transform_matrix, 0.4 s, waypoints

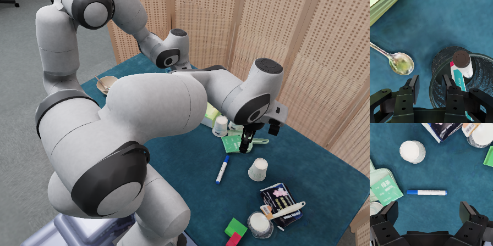R 377 -276 277, 3 1 -100, -90 -44 -3, 78. L 487 210 88, 0 0 -100, -95 30 0, 30. Camera -122 -538 1010, 41 48 -77, 76 -65 0
right matrix: 0.436 -0.900 0.033 0.377 -0.900 -0.436 0.012 -0.276 0.004 -0.034 -0.999 0.277; gripper: 0.078
left matrix: -0.303 -0.953 -0.003 0.487 -0.953 0.303 0.000 0.210 0.001 0.002 -1.000 0.088; gripper: 0.030

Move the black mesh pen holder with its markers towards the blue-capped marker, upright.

right matrix: 0.792 -0.610 0.014 0.417 -0.610 -0.792 0.000 -0.297 0.011 -0.008 -1.000 0.217
left gripper: 0.000
